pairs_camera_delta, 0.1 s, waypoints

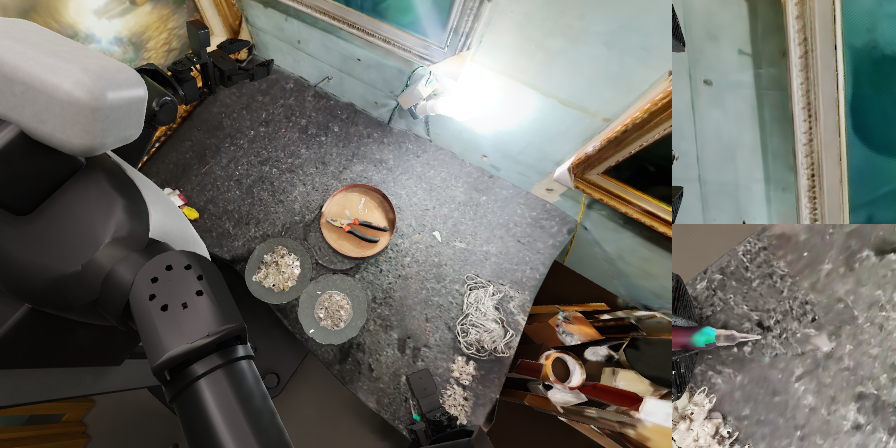R 199 475 822, 0 37 93, 95 -30 12, 17. L -199 -477 953, 67 -57 48, 73 64 -26, 92. Camera 951, 0 -37 -93

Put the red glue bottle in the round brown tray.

R: position x=-2 y=-3 z=-8 rotation rx=-0.3 ry=-0.1 rz=-0.1 grip=-10
